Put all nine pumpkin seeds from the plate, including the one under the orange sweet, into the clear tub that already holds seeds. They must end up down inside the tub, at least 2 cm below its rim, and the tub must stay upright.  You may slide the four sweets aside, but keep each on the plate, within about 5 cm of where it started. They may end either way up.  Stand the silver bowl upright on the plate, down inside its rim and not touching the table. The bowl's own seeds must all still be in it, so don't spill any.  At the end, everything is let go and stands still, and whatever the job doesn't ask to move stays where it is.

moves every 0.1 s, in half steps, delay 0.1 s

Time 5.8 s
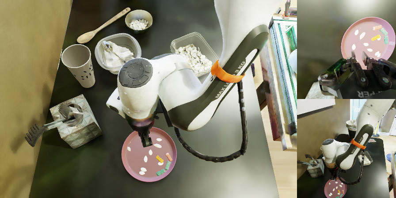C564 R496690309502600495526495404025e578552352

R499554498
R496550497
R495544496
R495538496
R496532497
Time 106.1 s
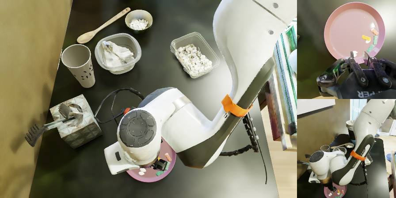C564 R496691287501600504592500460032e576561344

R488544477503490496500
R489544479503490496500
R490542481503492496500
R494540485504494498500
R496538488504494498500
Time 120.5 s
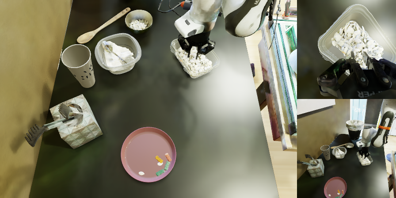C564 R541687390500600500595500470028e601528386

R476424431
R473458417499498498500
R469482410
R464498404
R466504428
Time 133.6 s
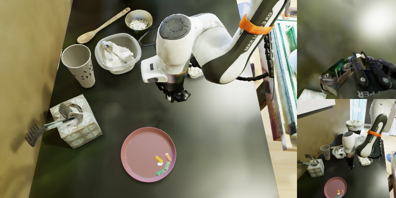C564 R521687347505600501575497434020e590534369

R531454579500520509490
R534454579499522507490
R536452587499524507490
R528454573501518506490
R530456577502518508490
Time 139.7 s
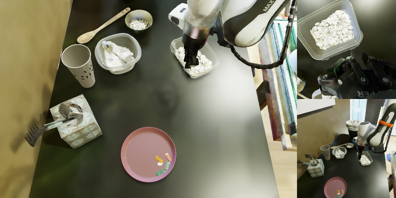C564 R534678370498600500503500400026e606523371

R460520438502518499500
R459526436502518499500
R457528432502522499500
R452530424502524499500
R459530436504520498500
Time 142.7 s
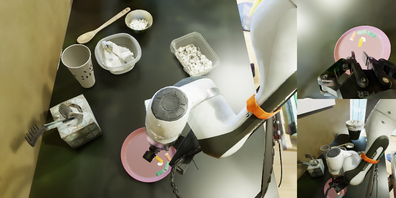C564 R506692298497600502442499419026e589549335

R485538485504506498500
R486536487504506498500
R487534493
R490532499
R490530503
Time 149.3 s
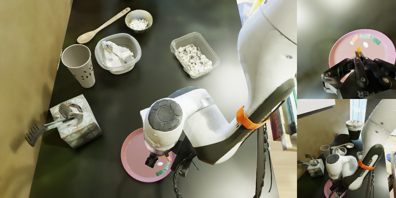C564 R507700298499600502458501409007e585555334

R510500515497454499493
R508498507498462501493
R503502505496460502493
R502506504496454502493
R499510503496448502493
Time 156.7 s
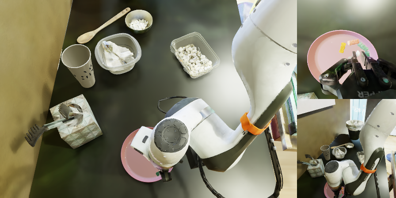C564 R508704289497600504526505404020e582559335

hold
hold
hold
hold
R502500499500500500480
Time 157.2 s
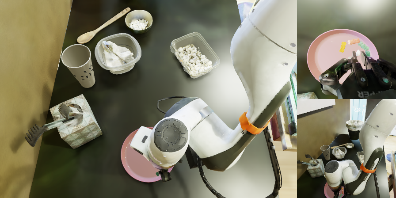C564 R508704289497600504526504404020e581559335

R501500502500500500480
R501500502500500500484
R501500502500500500491
R501500502500500500491
R501500502500500500491
R507458517
R513416532
R524404557
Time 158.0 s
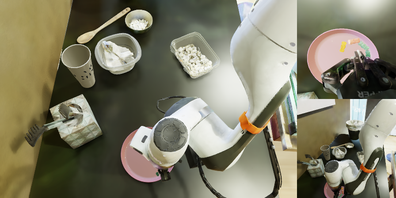C564 R507702290496600503526504403009e582557337

R541402580
R557414597501496497491
R555438577501496497491
R556454579501494497491
R557466581499494498491
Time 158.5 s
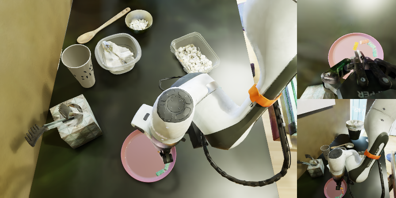C564 R510690302496600503526504404009e586546344

R557470590499494498491
R549472574
R549470578
R550466580499494498491
R555464589499494498491
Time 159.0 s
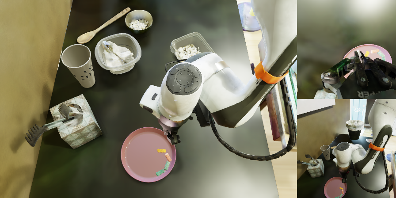C564 R516689315497600503528504404009e589540350

R545468571
R547466575
R548466576497496499491
R553466585497494499491
R544468569
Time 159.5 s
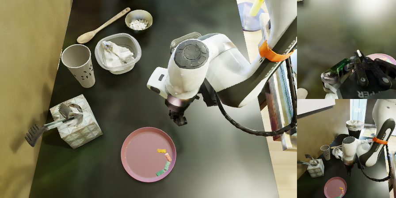C564 R521687329498600503530503405009e593534356

R544468574
R547466575
R552466583498496501491
R545468567
R545468571497496499491
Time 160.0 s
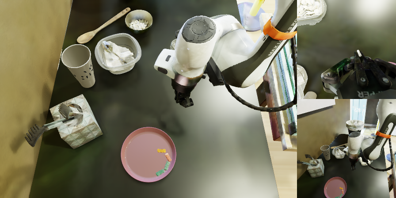C564 R527684344499600503532503405009e597530363

R545468576
R548470585497496499491
R542472566
R543474568
R544474569496498502491
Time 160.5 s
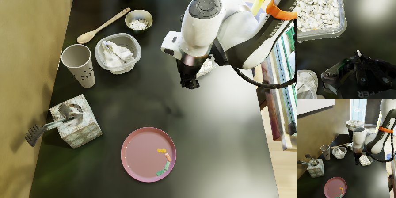C564 R532682357500600503534503406006e601526369

R548476581
R541476564
R541478569496498502500
R543478572
R500500500500500500500
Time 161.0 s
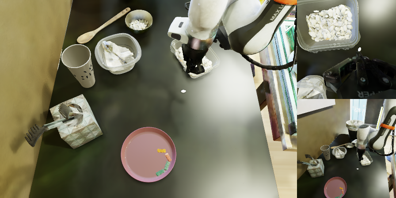C564 R537681369500600502535502407000e604524372

R500500500
R494500485
R498500492
hold
hold
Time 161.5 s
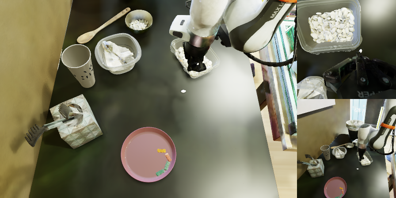C564 R537681369500600502536502407000e604524373

R497498504
R481504478500494500524
R467510452500484500524
R467510452499484498521
R469530451499480498511
R475544461498480496500
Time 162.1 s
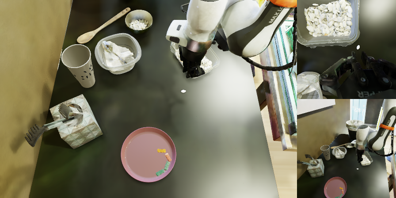C564 R533682362499600501541502409024e601526371

R479550470498480496500
R482552480499482498500
R487548489497484499500
R490542494498484501500
R493534499498486501500
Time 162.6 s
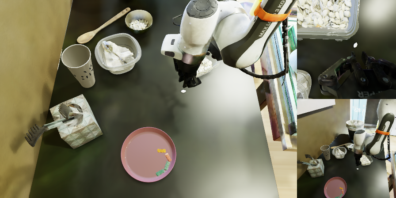C564 R531691358500600500550500413024e594531370

R494528501500488500500
R495522503500490500500
R493520504500490500500
R493520504498490501500
R494516506498492501500
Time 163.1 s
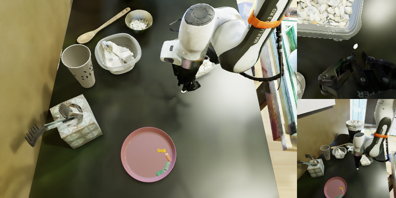C564 R531695358501600500553500415024e590534370

R496512505500494500500
R497506506
R496502505
R497500506
R497500506
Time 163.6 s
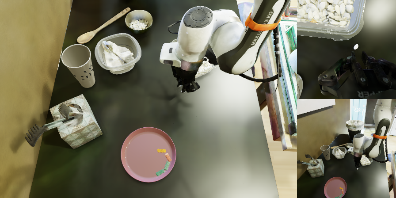C564 R531696358501600500554500416024e589535370

R497500506
R497500504
hold
hold
hold
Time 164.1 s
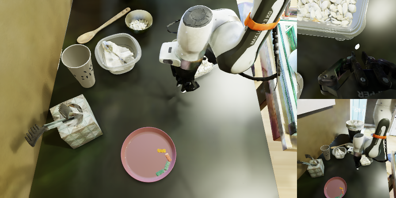C564 R531696358501600500556500417024e588536370

hold
R508514502
R514524506498504501500
R517532507
R519530506
R515528503
R512522501
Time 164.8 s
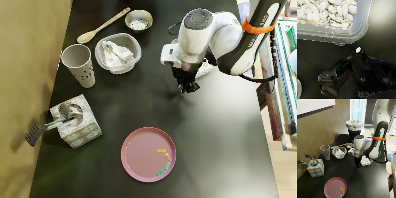C564 R532701360501600500555499416024e586538370

R509518500
R506518499
R504518498
R502518499
R499512498
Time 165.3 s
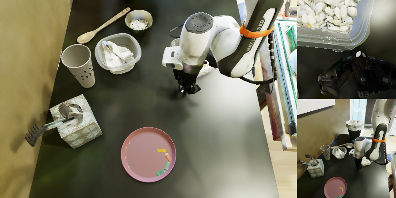C564 R533705360501600499555499416024e584541371

R498506496
R500500500
hold
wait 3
R501500497500500500476
R501502497500500500476
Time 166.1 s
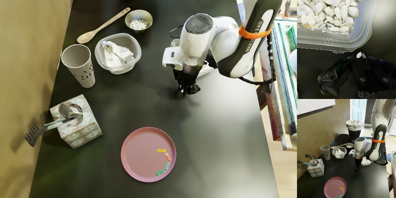C564 R533705360500600499555499416021e583541371

R504502498500500500479
R504502498499500498490
R504502498499500498491
R504502498499500498491
R504502498
R504502498
R504502498
R504502498
R504502498
R504502498
R504502498
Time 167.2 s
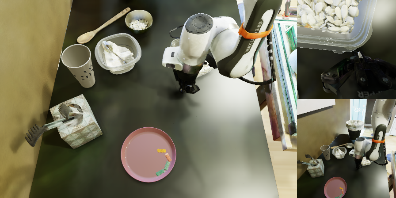C564 R533705360500600499554499416010e583541371

R504502498
R504502498
R504458498
R504416498
R502372504
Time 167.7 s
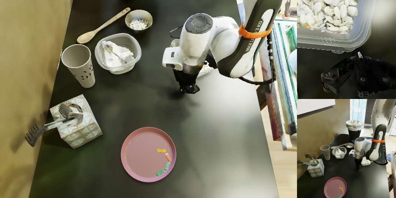C564 R533703359502600498555497416010e587538372

R500336513
R508360519
R525386543
R543416563502502504491
R547440570
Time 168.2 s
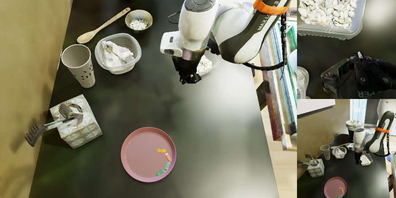C564 R533685362501600499555498417010e597529375

R551454582
R550462584501504502491
R548466585
R546486585
R542502582
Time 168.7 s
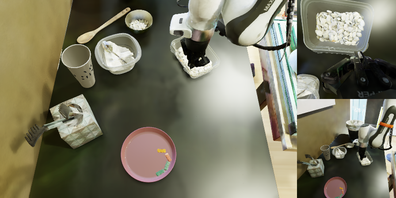C564 R541683377503600499554498416010e604525379

R536514576501502506491
R524510553501502506491
R511520533501502506491
R501526518501502506491
R495532512501500506491
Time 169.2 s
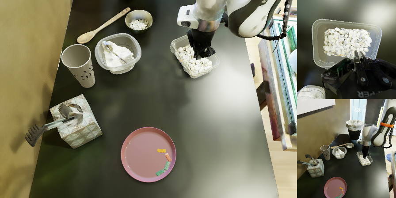C564 R546687386503600499553497415010e603526382

R495532512501500506491
R492528511501500506491
R489520513504500507491
R484516513504500507491
R484512513504500507491
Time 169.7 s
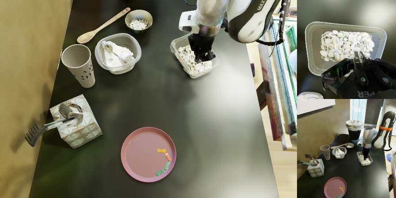C564 R548693386503600499553497415010e598529384

R483512511503500505491
R483510511503500505491
R482504512503500505491
R482500512504500507491
R482496512504500507491
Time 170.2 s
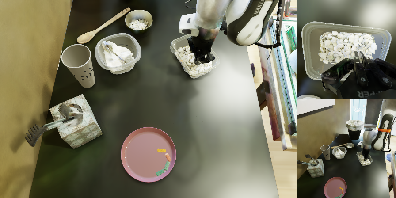C564 R548696386503600498553497415010e595531384

R483492511504500507491
R484492509503502505491
R484490509503502505491
R486492508
R491492505
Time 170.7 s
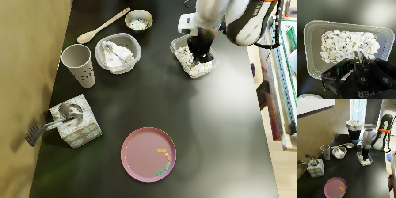C564 R546696387501600499553499415010e595531384

R496494502
R500496500
R502496499
R502496499
R503496501
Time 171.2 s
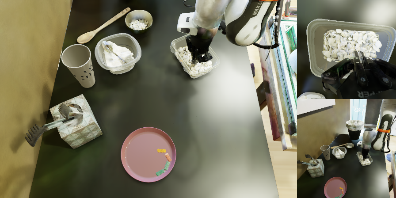C564 R546696388500600500553500415010e595531384

R503496501
R503496501
R503496501
R503496501
R504498500
R504498500
R506500499
R506500499
R504500500
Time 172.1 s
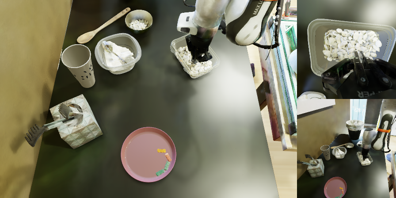C564 R546696388500600500552500415010e595531384

hold
hold
hold
R500500500500500500523
R500500500500500500523
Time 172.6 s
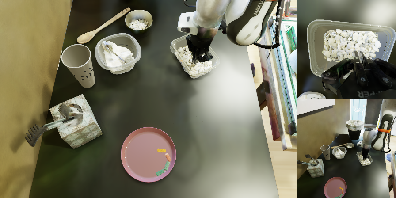C564 R546695388500600500553500415015e597530383

R500456500500500500522
R500412500500500500512
R477384517503500501500
R459370533505500504500
R442402547506500506500
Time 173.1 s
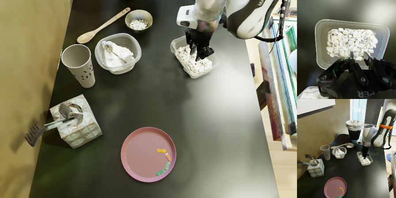C564 R543684390500600501552501415032e603526383

R431442553505500504500
R423480555504498503500
R416504559503498501500
R409516563504496500500
R406522562
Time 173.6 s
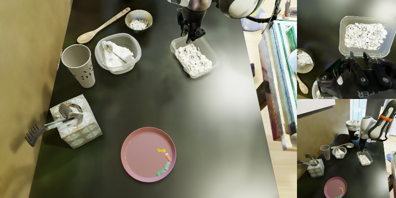C564 R531673401496600506550507414032e608523383

R403526564504496500500
R400528563
R400528563504496500500
R400530563504496500500
R400532563505496502500
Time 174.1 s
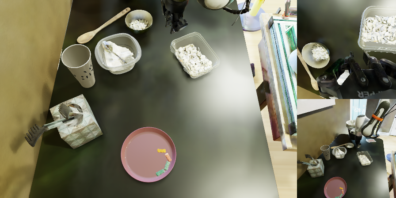C564 R518673411495599509549510414032e601527386

R406534557503496501500
R426534544
R436540537502494499500
R444542530
R448544526
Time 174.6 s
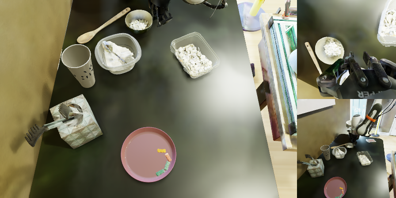C564 R507675420493599511549513414032e595533389

R451542522502496499500
R456540519
R461538516
R466536514
R468534513
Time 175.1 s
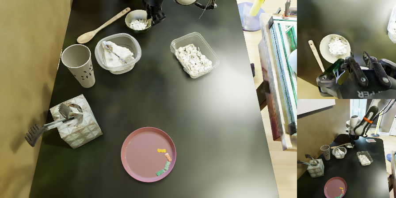C564 R501677423493599512548514414032e591536391

R468534513
R470534512502494499500
R475532509
R480530504
R482528501
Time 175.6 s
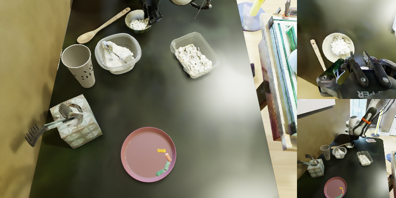C564 R499679425493599513549515414032e588539392

R484526500
R486524499
R487518498
R492510498
R495502498
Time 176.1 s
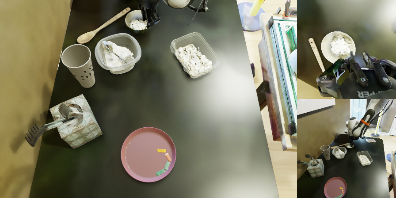C564 R497682425493599513551515415032e586541392

hold
R502494499
R502494499
R504496498
R504496498
R504496498
R505496497
R505496497
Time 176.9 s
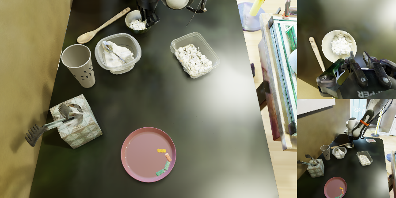C564 R497682425493599513551515415032e586542392

R505496497
R504516500
R505534502
R505536504
R500548504
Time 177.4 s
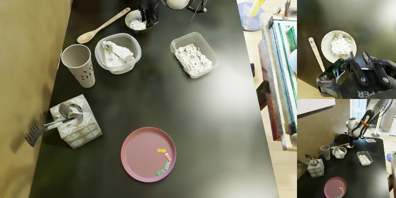C564 R497684425493599513550515415032e585542392

R497552506
R494552506
R490548507
R488542507
R484536509
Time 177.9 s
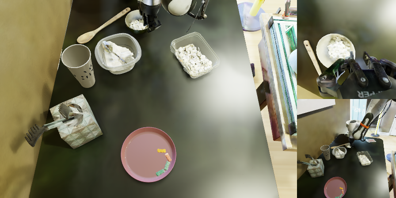C564 R499690426493599513550515415032e583545393

R484534509
R484534509
R484534509
R483530507
R483524507
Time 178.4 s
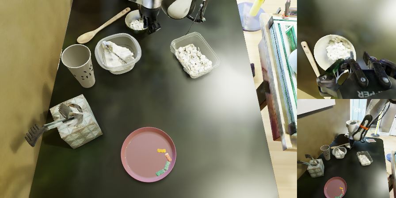C564 R498693426493599513550515415032e582548394

R485518506
R485516506
R487514505
R488514504
R493512504
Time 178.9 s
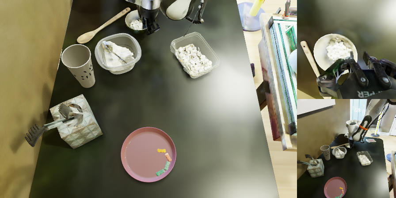C564 R497695427492599513550515415032e580549394

R496508502
hold
hold
R502496499
R502496499
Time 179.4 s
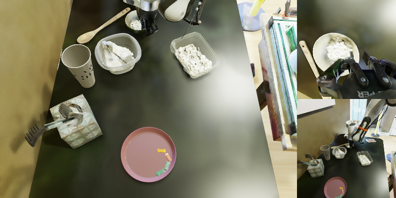C564 R496696427493599513551515415032e579551394

R502496499
R502496499
R502496499
R502496499
R502496499
R502496499
R502496499500502500468
R504496498500502500468
R504496498500502500471
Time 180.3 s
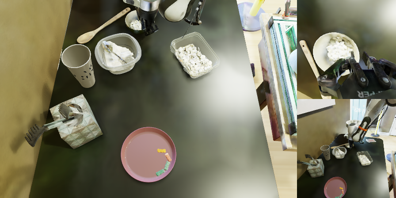C564 R496696427492599513551515415013e579551394

R504496498499502498482
R504496500499502498493
R504498500
R506498499
R506498499
R504498500
